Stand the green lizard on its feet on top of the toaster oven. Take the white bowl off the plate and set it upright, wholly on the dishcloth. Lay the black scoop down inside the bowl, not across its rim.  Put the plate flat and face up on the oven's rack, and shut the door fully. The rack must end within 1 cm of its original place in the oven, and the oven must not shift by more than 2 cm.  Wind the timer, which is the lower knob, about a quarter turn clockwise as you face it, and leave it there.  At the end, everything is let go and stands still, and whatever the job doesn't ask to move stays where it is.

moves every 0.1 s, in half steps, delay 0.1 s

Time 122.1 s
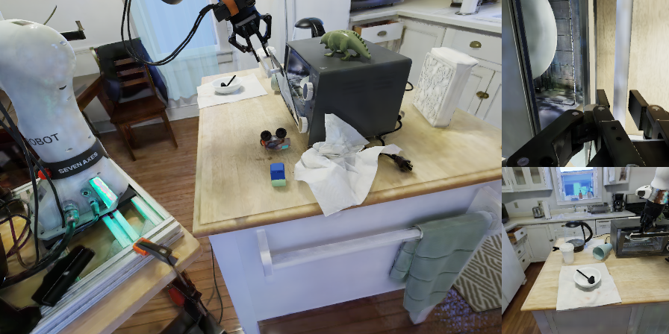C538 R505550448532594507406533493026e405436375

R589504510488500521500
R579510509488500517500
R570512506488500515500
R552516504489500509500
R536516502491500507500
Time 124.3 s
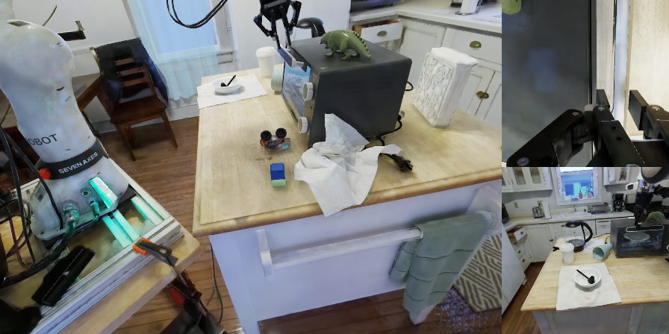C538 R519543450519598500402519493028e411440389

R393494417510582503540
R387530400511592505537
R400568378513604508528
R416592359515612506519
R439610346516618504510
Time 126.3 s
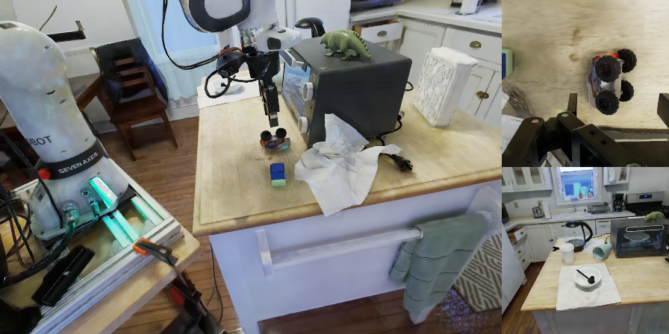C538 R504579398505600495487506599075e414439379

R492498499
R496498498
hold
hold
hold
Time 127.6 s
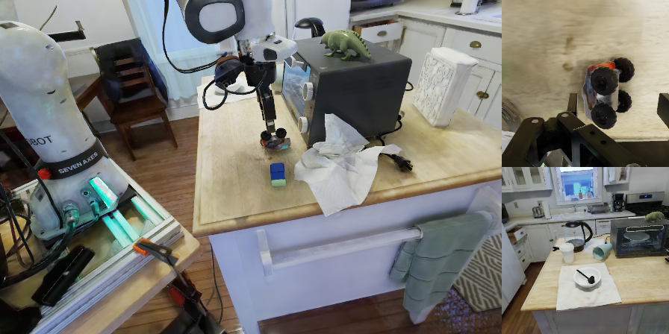C538 R503584399506600497488503599075e416440383

R515576490
R517564492
R517544494
R516528498
R514516500
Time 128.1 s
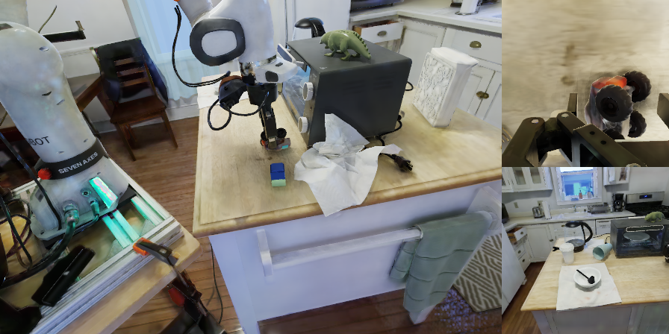C538 R503595398506600495487505599075e422444391

R514512500
R512510501500500502460
R510512499500500502460
R506510499500500502460
R500508500500500502460
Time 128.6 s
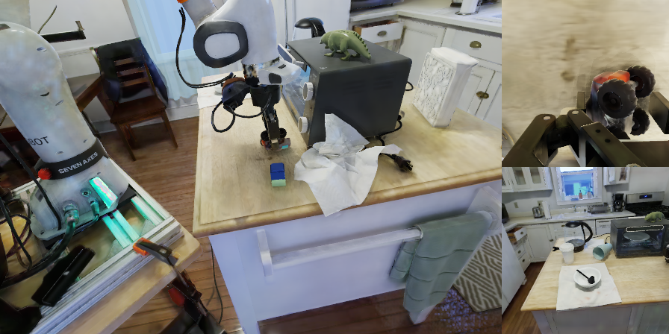C538 R505596398506600496487505599061e423446392

R496506500498500502460
R494506497498500502460
R494506497498500502460
R494506497
R494506497
R494506497
R494506497
R494500499498488502490
R496496500498476502490
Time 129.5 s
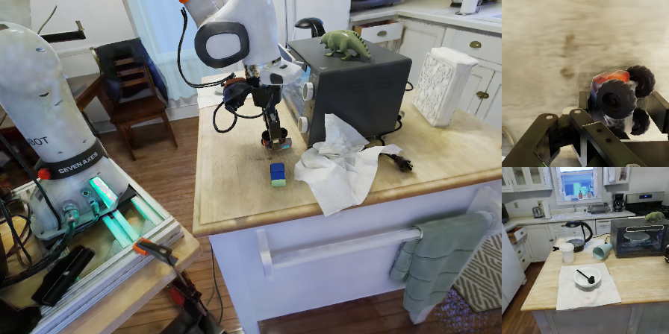C538 R505596398506600496487505599059e424446392

R496496500498462502490
R496494502498452502490
R496494502498440502490
R494494501500430500490
R490494501500422500490
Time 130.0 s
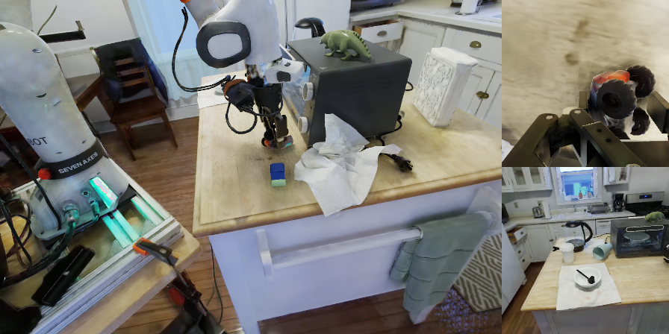C538 R506596399507600497461505592059e425446391

R488494499500420500490
R486494498498422500490
R500500500500500500490
R500500500500500500490
R500500498500508500490
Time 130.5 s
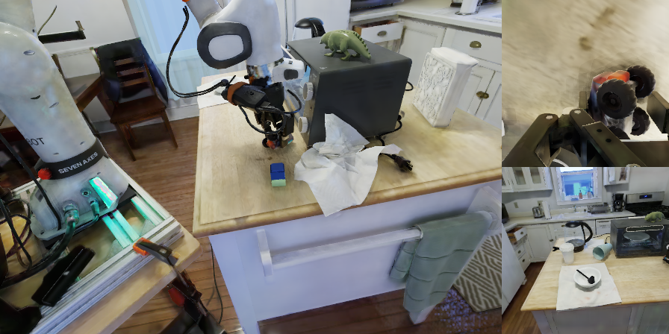C538 R507596399507600499440505580059e426446389

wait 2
R496496498501502494490
R495492495503500488490
R492490497506492485490
R486488498506484483490
R478488499508470487490
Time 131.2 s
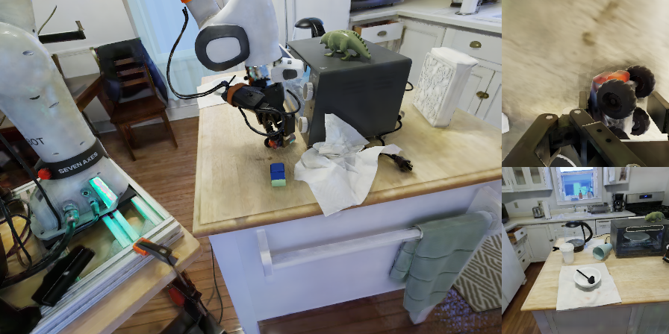C538 R509596399512599500440507580059e426446389

R472488501505458491490
R472490499505454495490
R474492499502452496490
R476494497502456498490
R480494498500460498490
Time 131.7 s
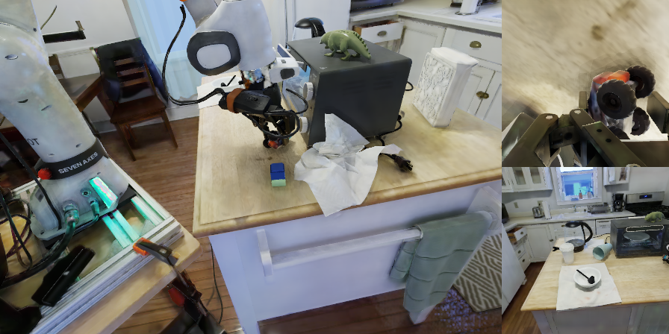C538 R507595400515599507423507563059e426445385

R480496496500468498490
R480496496498476498490
R480496496500484500490
R480496496500490500490
R480496496500494500514
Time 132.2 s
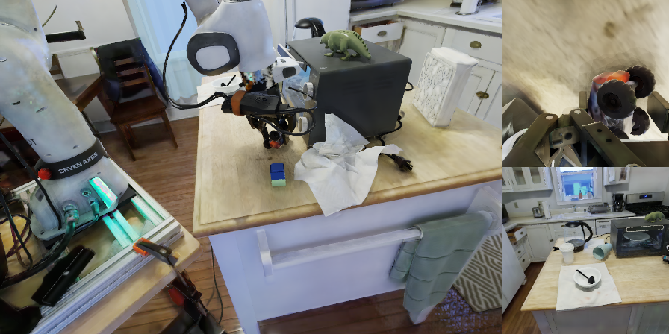C538 R507595400514598509414508550059e427445383

R482496496500496500510
R482496496500496500510
R484494496
R490490497
R496488500
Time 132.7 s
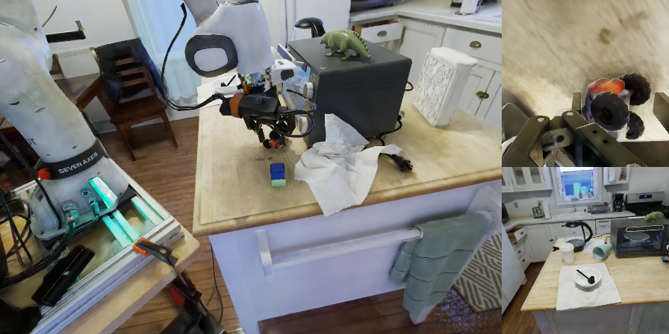C538 R505596400513599509413507548069e427445382

R500486500
R500488502
R500492500
hold
hold
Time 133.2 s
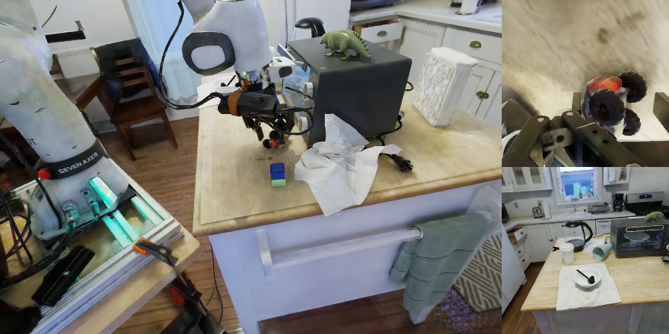C538 R505595400514598510413508548069e425444382

hold
hold
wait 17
R502500502500502500508
R502500502500502500508
R500500502500502500506
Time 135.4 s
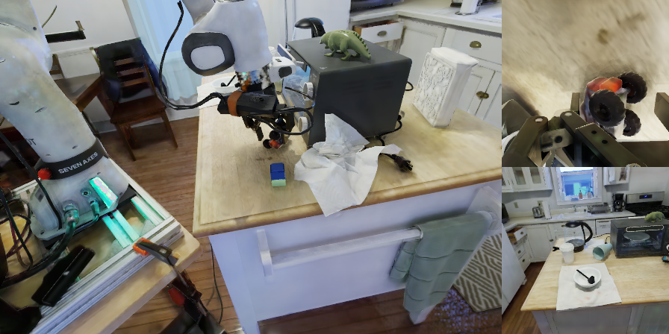C538 R505595399514598510413508548074e425444382

hold
hold
hold
hold
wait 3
R496482498
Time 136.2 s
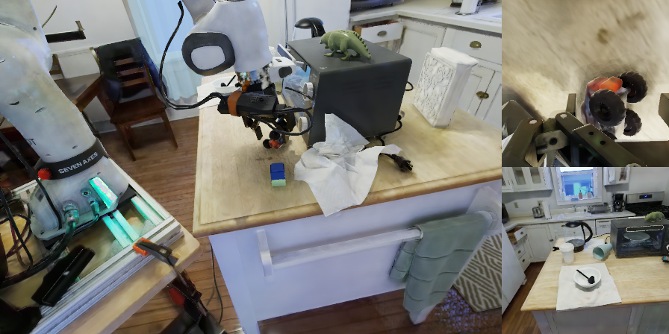C538 R505595400514598510413508549077e425444382

R493464495
R489438493
R481416490
R469408490496504498478
R459408491495512491478
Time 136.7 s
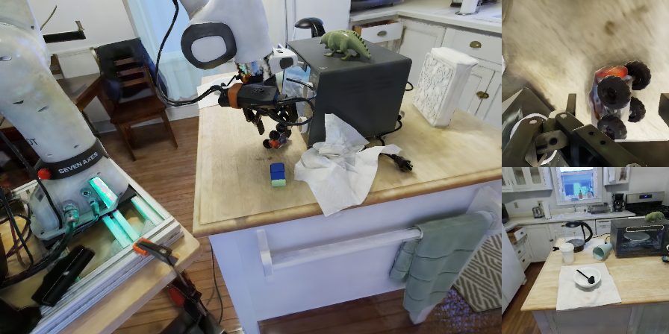C538 R507589399517598508414511549075e421442380

R454422495491520487482
R452438496492524485491
R458448497490528483500
R468454494488530479500
R479454490485534474500
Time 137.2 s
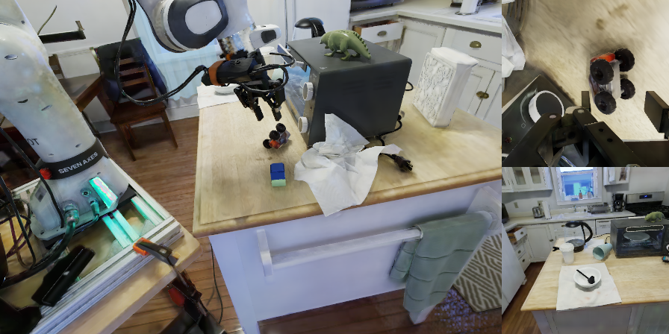C538 R504577401527596499422522559055e410437373

R488454484481538472500
R500452482476546465500
R514446482471554458500
R534446484467560452500
R548448487464564445500
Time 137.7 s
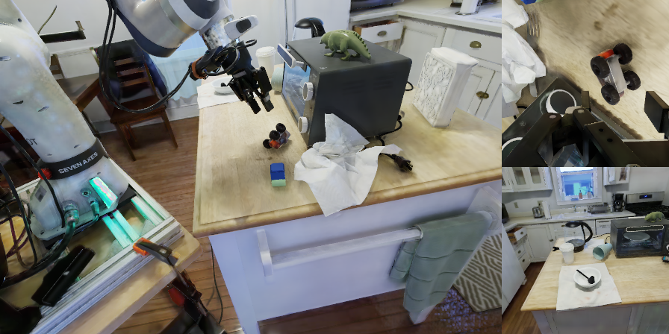C538 R501572402541589480446541573055e404436372

R555456492466558448500
R557468497469550454500
R547484495477534469500
R537492490484518482500
R528494483489508489500
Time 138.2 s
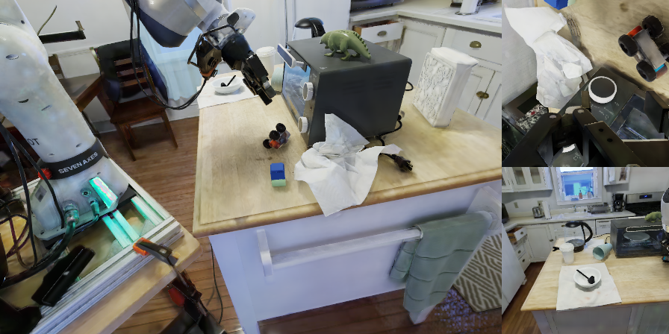C538 R507566403551572453483562577055e408437379

R523488478491504493500
R517484478491502493500
R514484480491502495500
R510488483493500495500
R507492489
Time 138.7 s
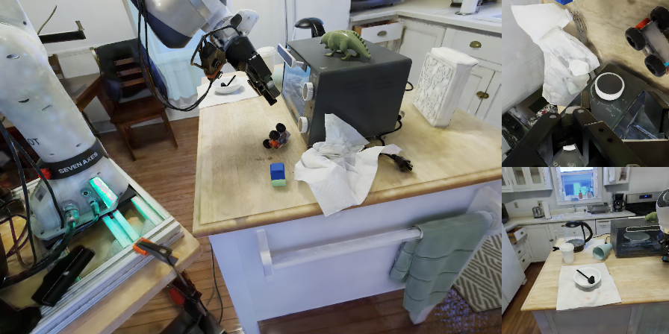C538 R509566402552569449487565575055e410438381

R503498494
hold
hold
hold
R509514493
R519528490
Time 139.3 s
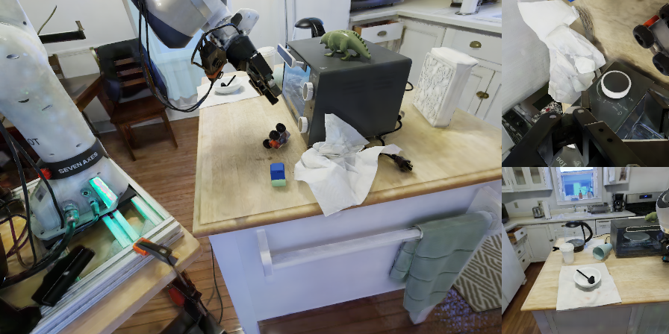C538 R510565401553567448488566574055e411438381

R534550484
R546566481500500502500
R550572484
R550570488
R549562492
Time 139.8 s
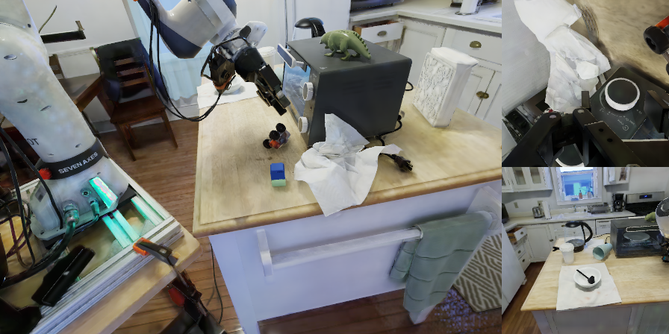C538 R515572396553566446489568572055e418441384

R547556491
R543546493
R537542492
R527530497
R518520502
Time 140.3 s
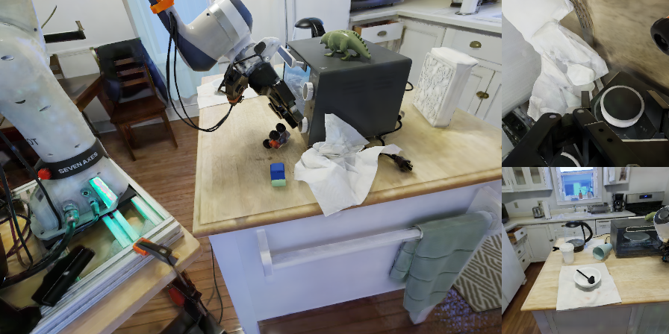C538 R522580393553566446489568572055e426445387

R509512505
R505508509
R503506508
R503506508
R501506506504498502460
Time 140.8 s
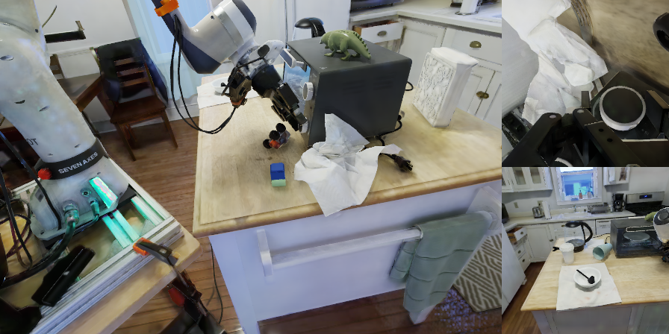C538 R524582393553566446488568572055e428446388

R502504504502500502460
R500502502500500500460
R500500498498500500460
R500500498498500500460
R500500498498500500460
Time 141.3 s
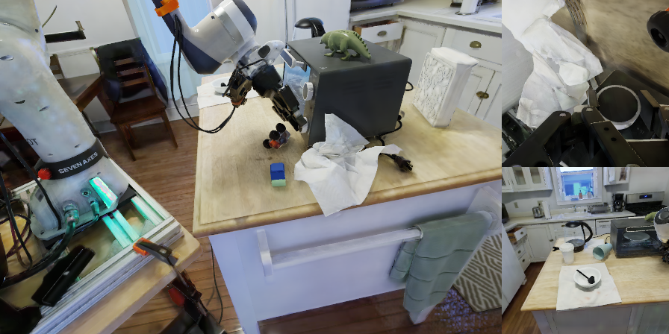C538 R524582394552567448488566574043e428446387

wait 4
R500500498508502501490
R500500500518502502490
R500502500538506502490
R500502502554508504490
R500502502566510506490
R500502502572510506490
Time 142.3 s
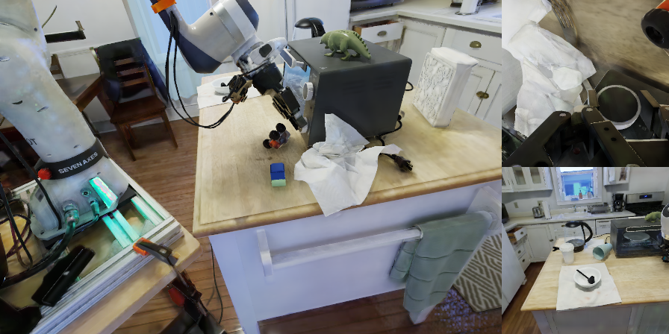C538 R524582394550576459488553584043e427445384

R500502502572510506490
R500502502570510506490
R500502502558508505490
R500502502550508504490
R500500500536506502490
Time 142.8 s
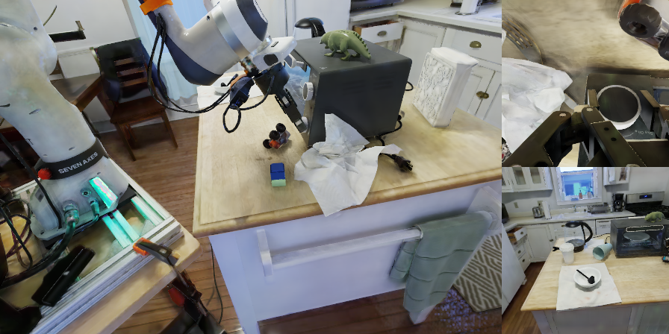C538 R524583395546589495493509599043e428444375

R500500500528504501490
R500502500516504500490
R500502500508502501490
hold
hold
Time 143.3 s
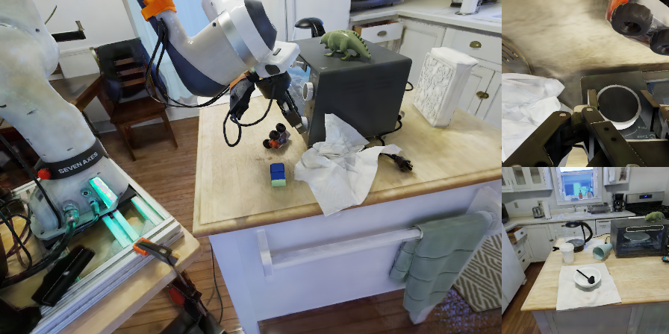C538 R524583395545589508495494600043e431445373

hold
hold
R500502498500502500514
R500502498500502500513
R500502498500502500513
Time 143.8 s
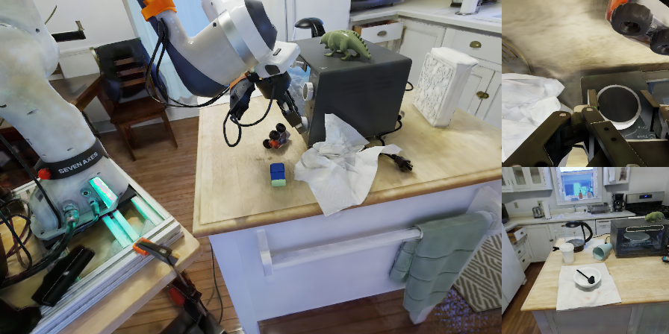C538 R524583395545589508495494600045e431445373

R500500500500500500507
R502496502
R504494502
R504494502
R502496502
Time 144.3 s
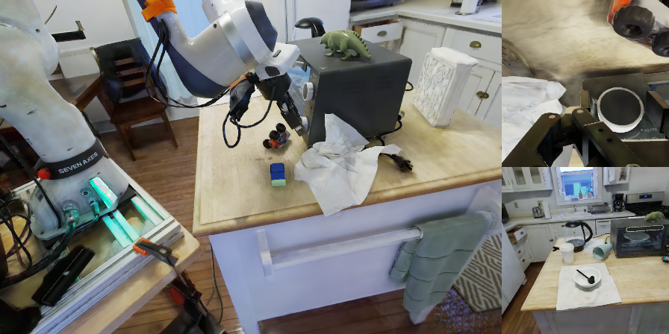C538 R524583395544589507496494600056e431446373

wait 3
R500498502488498499500
R500498500476496497500
R498498498452494496500
R490498497432492494500
R484492498420492495500
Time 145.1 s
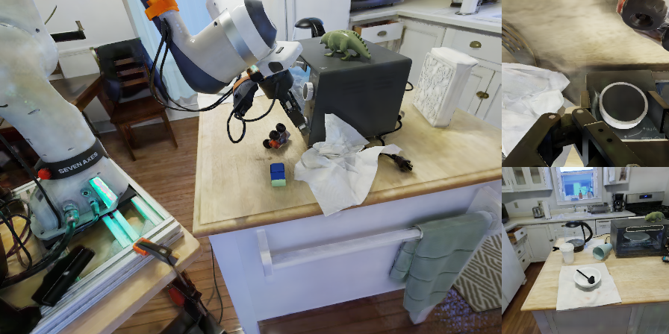C538 R526584394546589497493507600056e431445375

R482488498414490494500
R483486492420492495500
R485488488426492495500
R492490485442494497500
R498494486454496499500
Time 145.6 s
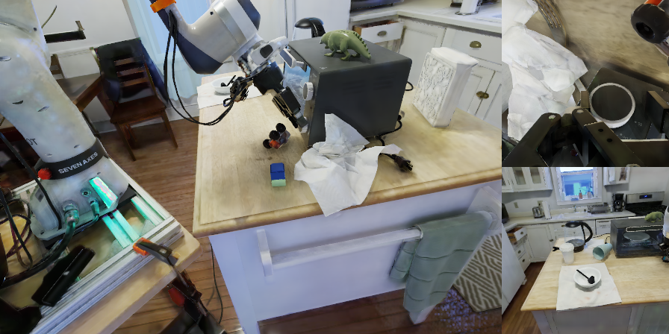C538 R524583395551576460488552584056e426445384

R502500486470498499500
R503500488480500500500
R503500492488502501500
R503498494490502499500
R502498496492502499500
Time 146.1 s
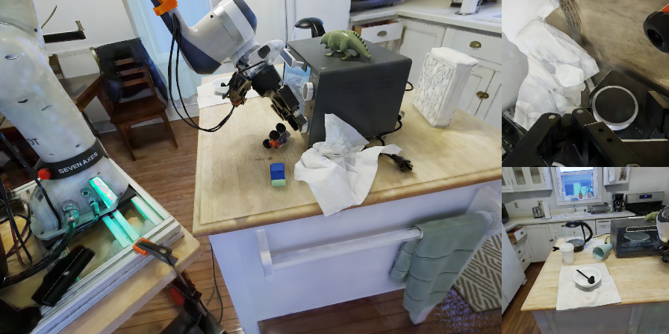C538 R524582394552570451487563576056e427446388

R500498496492502499500
R500500498494502501460
R500500500496500502460
R500500500498500500460
R500500500500500500460
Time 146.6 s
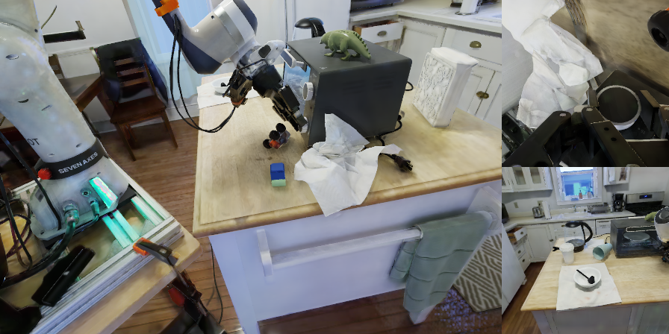C538 R524582393552568448488566574043e427446389

R500500500502500500460
R500500500502500500460
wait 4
R500500500514502502490
R500502500526504501490
R500502502550506504490
R500502504570508504490
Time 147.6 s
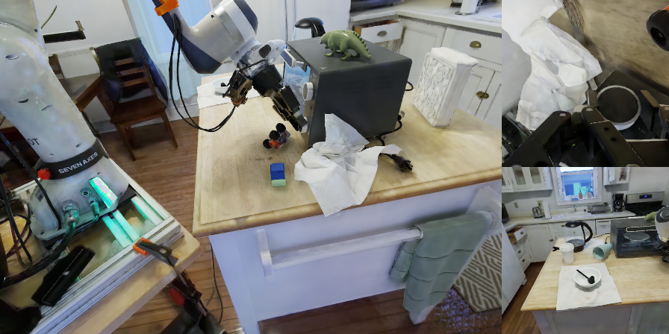C538 R524582394551570451488563577043e427446387

R500502504584510506490
R499502506588512506490
R500502504580510505490
R500500504570510504490
R500500504554508502490
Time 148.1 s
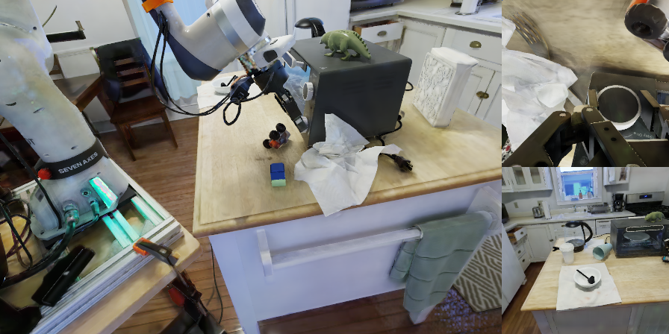C538 R524583394546588488492518598043e427444377

R500500502540506501490
R500500502526504501490
R500500500514504502490
R500500500508502501490
hold
